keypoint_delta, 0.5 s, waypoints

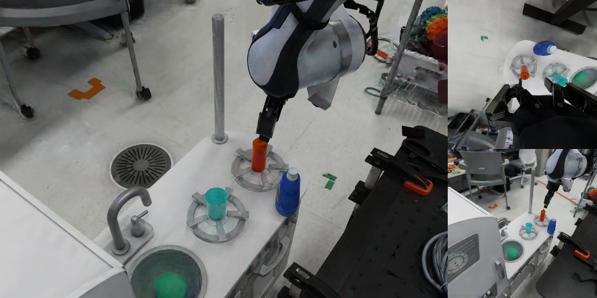R 96 638 646, -9 99 4, -35 1 -94, 61. Camera 814, 0 74 68, 100 0 0

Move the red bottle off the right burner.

R493577527488500497493499505
